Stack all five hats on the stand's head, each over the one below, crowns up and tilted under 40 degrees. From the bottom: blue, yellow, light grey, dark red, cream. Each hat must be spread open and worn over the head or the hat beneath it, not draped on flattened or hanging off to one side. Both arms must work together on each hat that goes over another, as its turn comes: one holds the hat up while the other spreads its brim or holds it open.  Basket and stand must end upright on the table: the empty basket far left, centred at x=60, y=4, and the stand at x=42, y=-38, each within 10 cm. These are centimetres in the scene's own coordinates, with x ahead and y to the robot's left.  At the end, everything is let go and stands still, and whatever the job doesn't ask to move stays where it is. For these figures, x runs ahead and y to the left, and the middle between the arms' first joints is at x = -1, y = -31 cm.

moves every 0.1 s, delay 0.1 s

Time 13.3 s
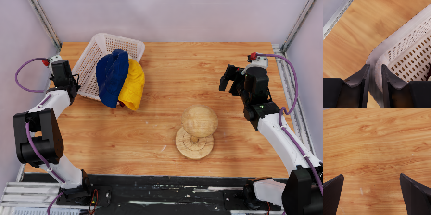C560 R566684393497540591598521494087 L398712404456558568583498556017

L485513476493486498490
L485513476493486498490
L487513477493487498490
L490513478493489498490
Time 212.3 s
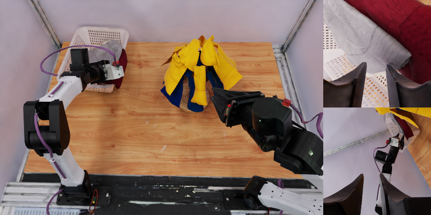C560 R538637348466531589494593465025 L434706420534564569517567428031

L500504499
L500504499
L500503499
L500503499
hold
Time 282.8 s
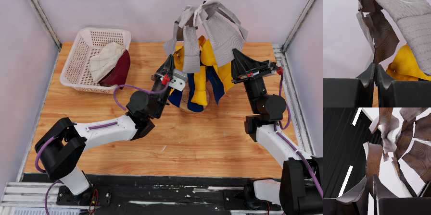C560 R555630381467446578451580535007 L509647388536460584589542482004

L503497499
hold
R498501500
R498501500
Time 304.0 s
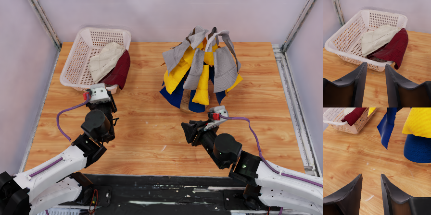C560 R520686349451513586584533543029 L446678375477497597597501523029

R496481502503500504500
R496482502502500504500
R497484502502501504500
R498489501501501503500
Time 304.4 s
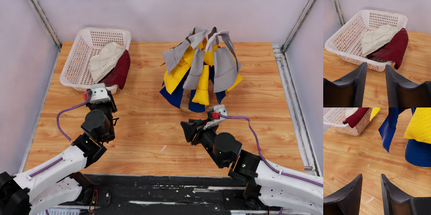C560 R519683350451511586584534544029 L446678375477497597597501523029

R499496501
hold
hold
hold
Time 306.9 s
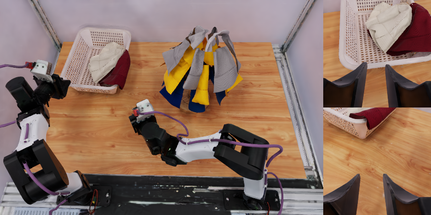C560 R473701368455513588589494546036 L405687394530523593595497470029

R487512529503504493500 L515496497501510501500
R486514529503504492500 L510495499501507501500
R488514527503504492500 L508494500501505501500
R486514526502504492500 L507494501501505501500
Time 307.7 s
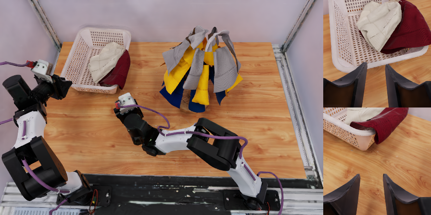C560 R460706380459511591590487542036 L408686393537522590593498462029

R501515515500503492500
R502516513500503492500
R503515512499503492500
R503514512499503492500
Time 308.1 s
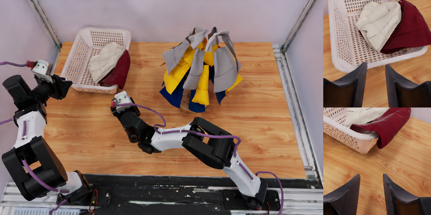C560 R457707383460510591590485541036 L408686393537522590593498462029

R503513512499503492500
R504513512499503493500
R507514510499503493500
R509513508499503493500 L500502499
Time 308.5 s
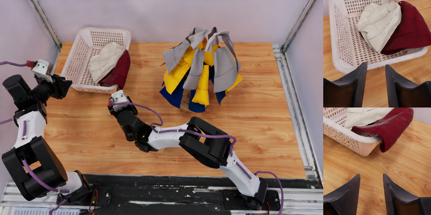C560 R455708384461510591590484541036 L408686393537521590592499462029

R510512507499502494500 L500502499
R509510506499502494500 L500502499
R509510506499502494500 L501502499
R509510506499502495500 L500502499
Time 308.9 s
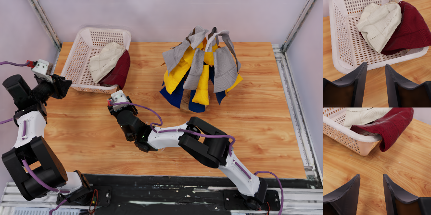C560 R456709385461510591590483540036 L408685394537521590592500462029

R508510506499502495500 L500502499
R507508504499502496500 L500502499
R504506501499501497500 L500502499
R501503499
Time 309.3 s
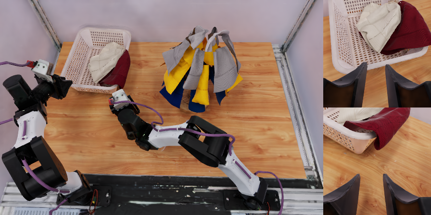C560 R458711387463512592590479539036 L409686393538522590592499462029

hold
hold
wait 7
R497497506505505501492
R494495513509510502492
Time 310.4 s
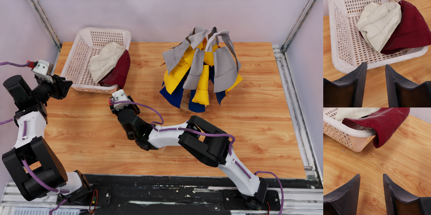C560 R458711387464513592590478538034 L409686393537522590593499462029

R494495513509510502494
R495491514511511502500
R497486512511511503500
R494480513513511505500
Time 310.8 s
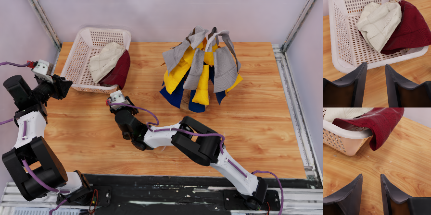C560 R457713392475506597593474526028 L409686393537522590593499462029

R495483508510508504500
R496486505508507503500
R496487504508506502500
R494486506508507503500
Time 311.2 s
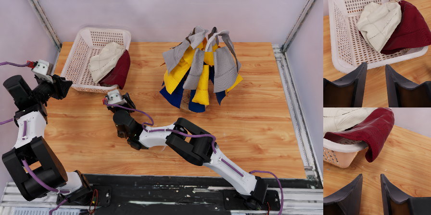C560 R457711395483498599595474516028 L409686393537522590593499462029

R494488506509507503500
R495491505508507502500
R496492502506504502500
R497492499504502501500
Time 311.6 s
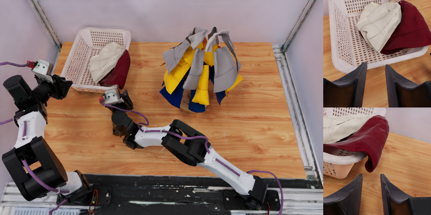C560 R456710398490491599596474508028 L409686393537522590593499462029

R497491497
R495490497502499502500
R494491497502498502500
R494492497502498502500
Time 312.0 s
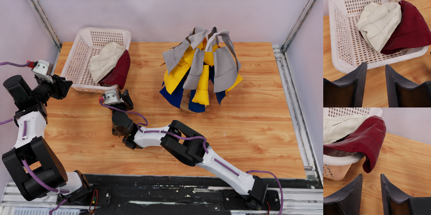C560 R456710398492490599596474505028 L409686393537522590593499462029

R494493497502498502500
R496495498
R498498500
hold
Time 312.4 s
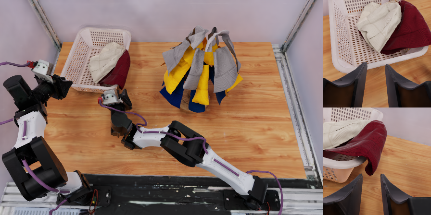C560 R455708397491488599597476505028 L409686393537522590593499462029

hold
R500502501
R500502501
R500502501
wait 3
R499502504
R499502507
R499501510
R499501511
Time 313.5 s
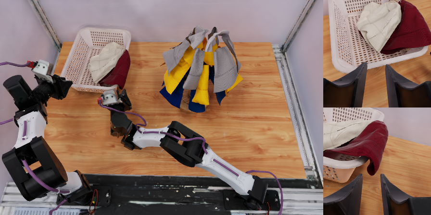C560 R454708398491488599597476506028 L409686393537522590593499462029

R502501514
R505502516
R506504513
R506504512
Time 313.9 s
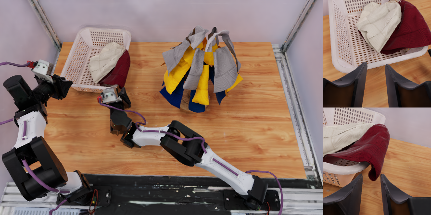C560 R454707400490487599597476506028 L409686393537522590593499462029

R506504511
R504504509
R505504510
R507504511
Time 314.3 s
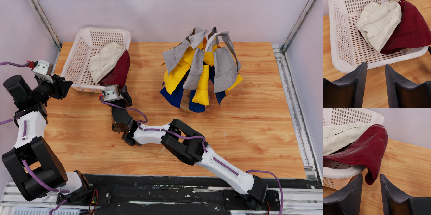C560 R455708402490487599597476506028 L409686393537522590593499462029

R506504510
R505504508
R504504506
R503504504
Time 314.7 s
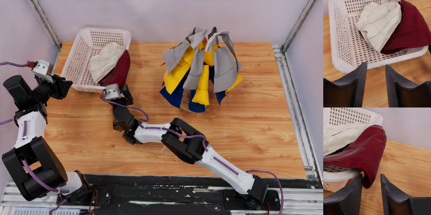C560 R456708404490487599597475506028 L409686393537522590593499462029

R503504504
R503503504
R503502503
R502501502
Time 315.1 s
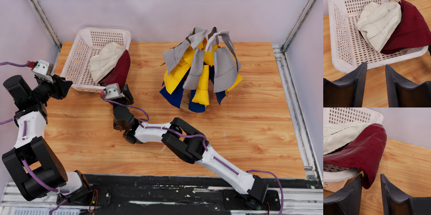C560 R456708404490488599597475507028 L409686393537522590593499462029

hold
hold
hold
hold
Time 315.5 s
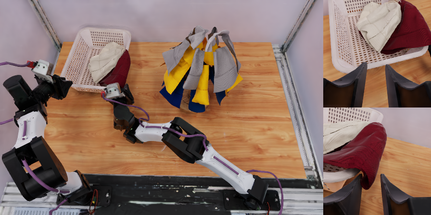C560 R456709405490488599597475507028 L409686393537522590593499462029

R499498501500500500480
R498498502500500500480
R498498502500500500485
R498497501500500500494
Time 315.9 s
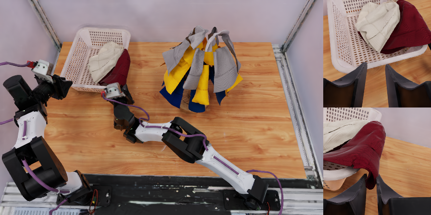C560 R457709405490489599597475506015 L409686393537522590593499462029

R497497501500500500494
R497497501500500500494
R497497500
R498498500
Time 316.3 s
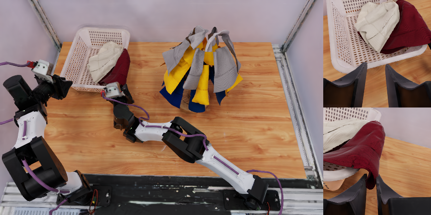C560 R456709406491489599596474506014 L409686393537522590593499462029

R498498499
R498499499
R498499499
R499499499
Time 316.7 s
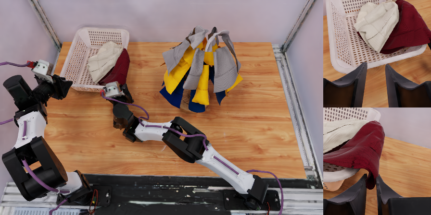C560 R456709406491489599596474506014 L409686393537522590593499462029

hold
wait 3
R500492499501500497490
R500485499502500493490
R499476499503500487490
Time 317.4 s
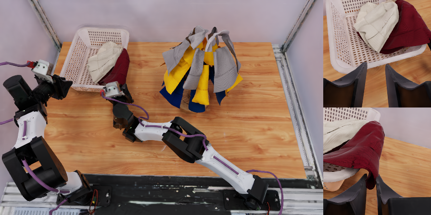C560 R456709406491489599596474506014 L409686393537522590593499462029

R499469499503500482490
R497460499504500478490
R496453498504499475490
R494447497505499472490
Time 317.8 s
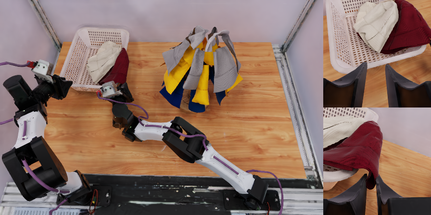C560 R456707406490489599591458505014 L409686393537522590593499462029

R493442495505498470490
R491438494505498469490
R490436492506498469490
R492443492505498477490
